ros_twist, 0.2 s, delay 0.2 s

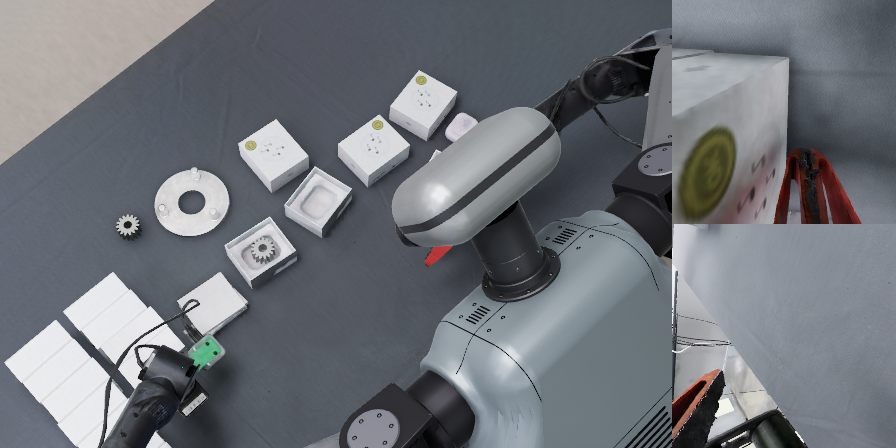R 229 -93 101, -4 79 -61, 33 -57 -76, 91. L 358 366 31, 25 0 -97, -97 -4 -25, 0. Camera -81 399 1390, 32 -28 -90, -66 -75 0

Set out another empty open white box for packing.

right_twist: {linear: {x: 0.000, y: 0.000, z: 0.000}, angular: {x: 0.00, y: 0.00, z: 0.00}}
right_gripper: {position: 0.092}
left_twist: {linear: {x: -0.002, y: -0.003, z: 0.055}, angular: {x: 0.01, y: -0.01, z: 0.01}}
left_gripper: {position: 0.000}
